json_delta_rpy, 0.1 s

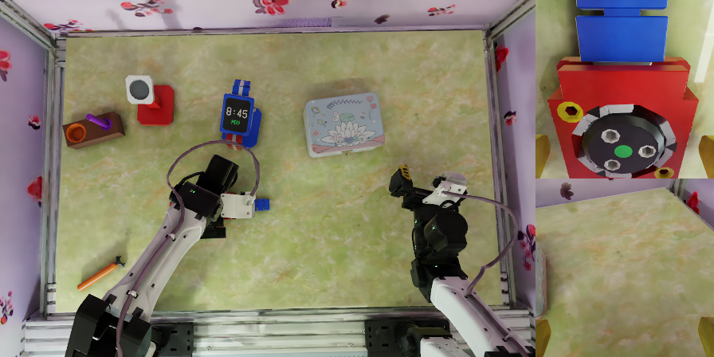R 382 -346 85, 89 -21 -41, -24 -97 -4, 93. L 316 148 21, -1 2 -100, -100 -1 1, 93. Camera 307 20 862, 9 0 -100, -2 -100 0

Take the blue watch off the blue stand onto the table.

{"left": {"position": {"x": -0.8, "y": 0.7, "z": 8.3}, "rotation": {"roll": -0.6, "pitch": -1.1, "yaw": 0.0}}}
